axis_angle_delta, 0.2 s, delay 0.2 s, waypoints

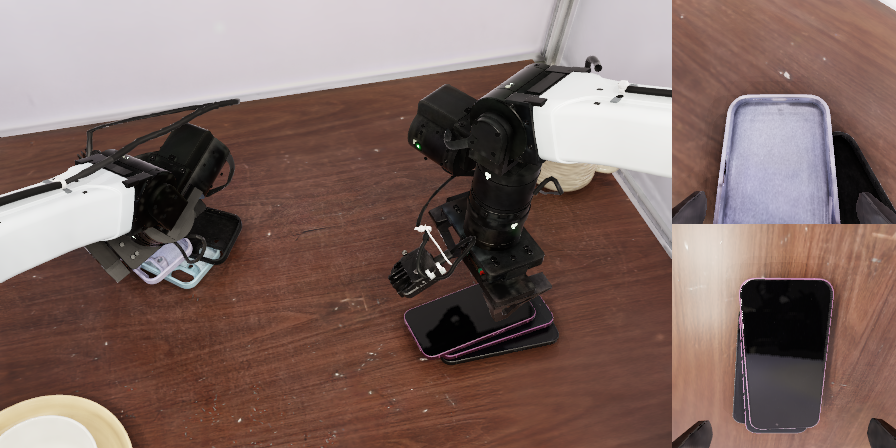R 261 -247 96, -1 -1 -100, 99 17 -1, 93. L 472 135 45, 61 31 -72, 56 -82 13, 93. Camera -124 2 705, 63 -14 -76, -22 -98 0

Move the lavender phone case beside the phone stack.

right position: 0.1 0.0 0.0; rotation: 0.70 -0.69 -0.19 0.4
left position: -0.1 0.0 -0.8; rotation: -0.71 0.44 -0.56 1.7
